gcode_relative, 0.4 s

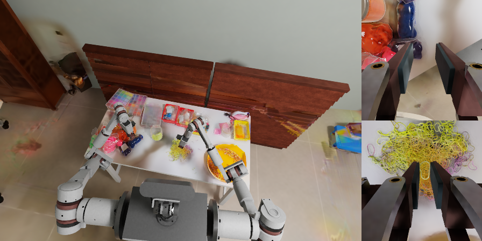R 498 -22 89, 12 15 -98, 93 -37 5, 13. L 475 300 198, 0 -1 -100, -65 -76 0, 27. Camera -104 -37 1333, 54 3 -84, 9 -100 3

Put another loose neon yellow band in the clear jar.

T1 G91 G1 X55.8 Y99.2 Z33.4 A8.6 B-2.7 C-16.4 S0.0
T2 G91 G1 X0.0 Y0.0 Z0.0 A0.0 B0.0 C0.0 S27.7
